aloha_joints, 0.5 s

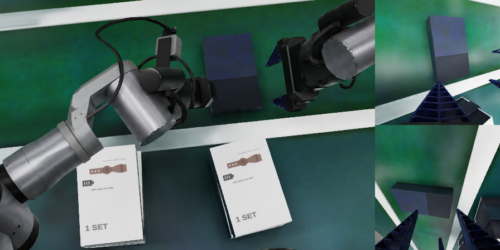R joints -56 -50 37 -75 -77 75 22, 486 -195 94, 18 27 -95, -98 -3 -19, 71. L joints -67 31 -57 -81 59 60 31, 479 -47 91, 34 -41 -84, -11 -91 40, 0. Camera 139 16 1079, 27 -3 -96, -11 -99 0
[-1.168, 0.545, -0.991, -1.418, 1.028, 1.042, 0.544, 0.00, -0.971, -0.880, 0.641, -1.309, -1.339, 1.301, 0.393, 0.69]

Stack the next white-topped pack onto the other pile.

[-1.111, 0.628, -0.968, -1.769, 0.944, 1.208, 0.294, 0.00, -0.845, -1.030, 0.590, -1.643, -1.394, 1.341, 0.516, 0.64]
